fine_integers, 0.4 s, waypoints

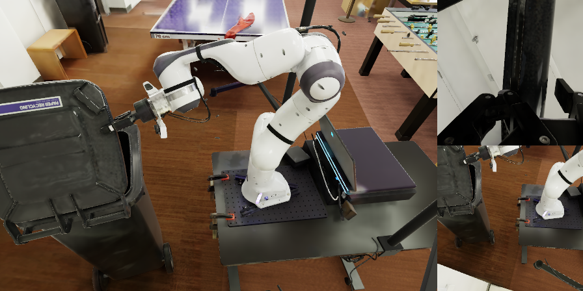R 10 551 484, -35 92 -19, -86 -23 47, 47. Camera -615 241 1030, 68 -7 -73, -10 -100 0
1043,55084,48407,-14058,16072,16441,4702

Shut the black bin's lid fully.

6186,55986,46515,-12473,18270,17444,5511
